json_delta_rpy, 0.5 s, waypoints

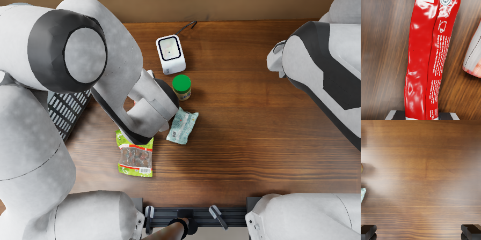R 335 -257 339, 0 2 -100, -2 -100 -2, 78. L 375 116 22, 6 -20 -98, 96 28 0, 27. Camera 26 26 902, 32 2 -95, 0 -100 -2

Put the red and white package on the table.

{"left": {"position": {"x": 0.5, "y": -1.1, "z": -1.9}, "rotation": {"roll": 0.1, "pitch": -0.1, "yaw": 0.1}, "grip": 0.29}}
